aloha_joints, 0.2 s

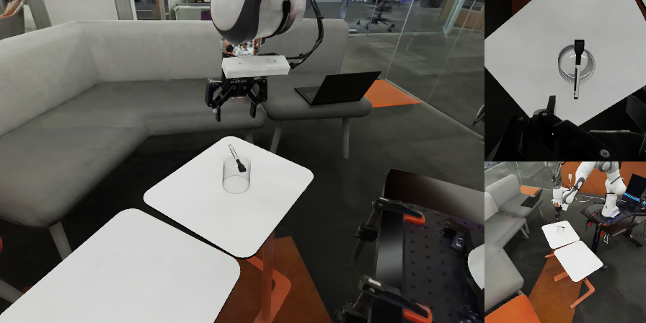R joints -10 28 -8 -115 7 144 22, 577 -185 211, 1 1 -100, 73 69 2, 88. Camera 311 403 569, 30 -74 -61, -91 -41 4
[-0.181, 0.488, -0.136, -2.014, 0.128, 2.511, 0.384, 1.00]

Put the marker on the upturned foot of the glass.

[-0.172, 0.494, -0.145, -1.999, 0.118, 2.498, 0.404, 1.00]
